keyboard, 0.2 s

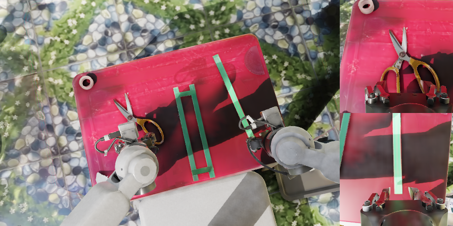R 255 1147 121, -7 98 17, 93 0 38, 38. L -108 1134 118, -10 94 32, 96 1 28, 72. Camera 1178, 0 99 17, 100 0 0

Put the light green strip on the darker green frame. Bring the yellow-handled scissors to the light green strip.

R> a1 f7 x1 L> d1 f4 w14 q7 x1
